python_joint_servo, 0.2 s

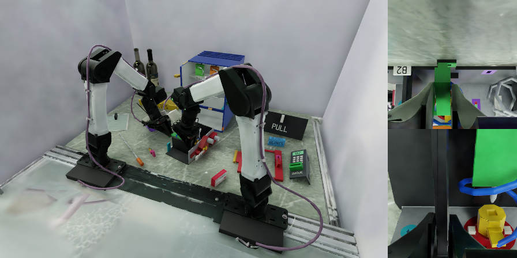R joints 57 106 73 -43 -5 -19, 191 -4 59, 7 25 -97, 97 -24 0, 8. L joints -15 104 56 -41 25 -91, 263 128 35, -9 -44 -90, 97 -22 1, 12. Camera -447 -266 627, 77 29 -58, 35 -94 0
right.servo_j([0.996, 1.842, 1.273, -0.752, -0.085, -0.333])
right.gripper.move(0.008)
left.servo_j([-0.264, 1.817, 0.980, -0.716, 0.443, -1.595])
left.gripper.move(0.012)

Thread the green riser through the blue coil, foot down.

right.servo_j([0.999, 1.849, 1.270, -0.744, -0.086, -0.345])
right.gripper.move(0.000)
left.servo_j([-0.279, 1.828, 0.993, -0.715, 0.442, -1.611])
left.gripper.move(0.000)
